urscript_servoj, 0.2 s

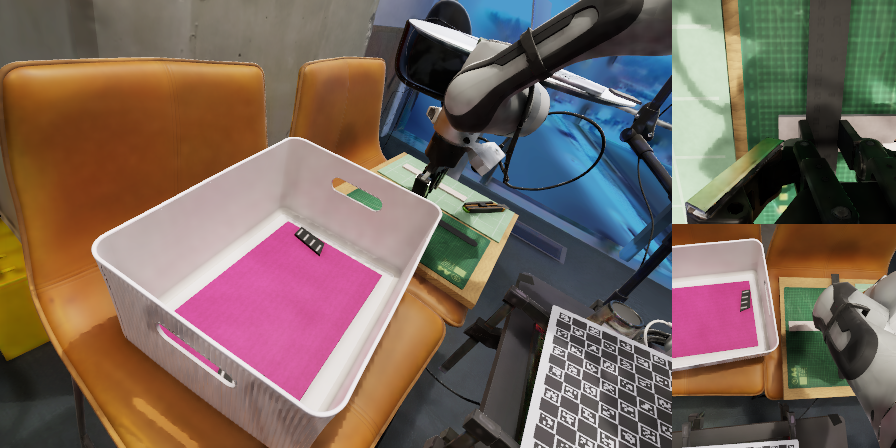R joints -19 50 -6 -95 10 145 -33, 606 -277 43, 0 3 -100, -1 100 3, 26. Camera 455 442 440, 33 -73 -60, -77 -57 27
servoj([-0.3383, 0.8730, -0.1091, -1.6617, 0.1707, 2.5343, -0.5682])
rq_move(176)

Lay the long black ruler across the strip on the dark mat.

servoj([-0.3375, 0.8721, -0.1118, -1.6553, 0.1637, 2.5220, -0.5650])
rq_move(255)
